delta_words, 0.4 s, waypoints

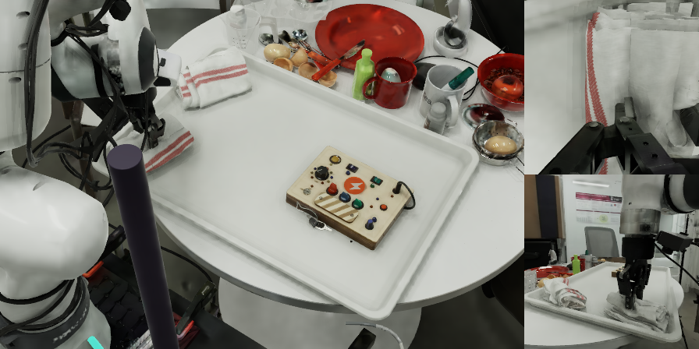R -229 972 924, 0 100 2, -66 -1 75, 39. Camera 1024, 0 76 65, 100 0 0

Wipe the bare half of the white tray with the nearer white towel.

R down 3 near 6 tipnear 1 close 39
